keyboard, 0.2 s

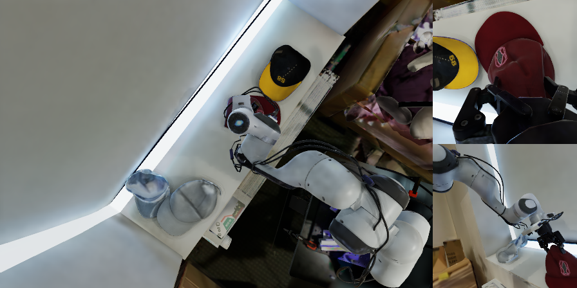R 124 1264 213, 19 96 23, -63 30 -72, 85. Camera 1347, 0 100 8, 100 0 0

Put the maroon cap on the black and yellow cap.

> a2 r4 s4 x41
